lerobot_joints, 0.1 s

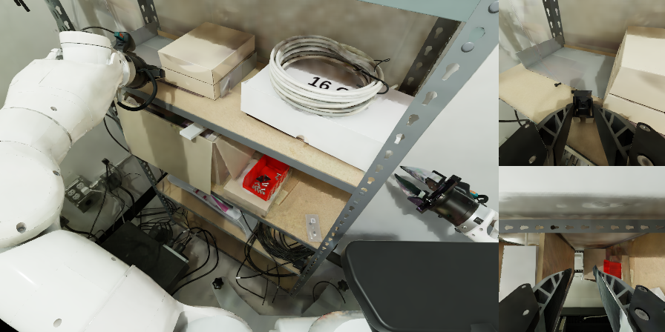R joints -66 10 27 -116 156 15 41, 403 -243 271, 75 67 0, 0 0 -100, 34. L joints 129 39 -116 -64 -119 31 -11, 646 447 408, 80 -7 -59, -8 -100 1, 27. Camera 21 159 800, 61 1 -79, 1 -100 0
{"right_j1.pos": -65.9, "right_j2.pos": 10.3, "right_j3.pos": 27.0, "right_j4.pos": -115.9, "right_j5.pos": 156.5, "right_j6.pos": 14.8, "right_j7.pos": 41.4, "right_grip.pos": 44, "left_j1.pos": 129.4, "left_j2.pos": 39.1, "left_j3.pos": -115.8, "left_j4.pos": -63.7, "left_j5.pos": -119.3, "left_j6.pos": 30.8, "left_j7.pos": -10.9, "left_grip.pos": 35}

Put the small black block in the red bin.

{"right_j1.pos": -65.9, "right_j2.pos": 10.3, "right_j3.pos": 27.0, "right_j4.pos": -115.9, "right_j5.pos": 156.5, "right_j6.pos": 14.8, "right_j7.pos": 41.4, "right_grip.pos": 45, "left_j1.pos": 125.3, "left_j2.pos": 37.7, "left_j3.pos": -115.2, "left_j4.pos": -65.7, "left_j5.pos": -118.3, "left_j6.pos": 33.1, "left_j7.pos": -10.2, "left_grip.pos": 0}
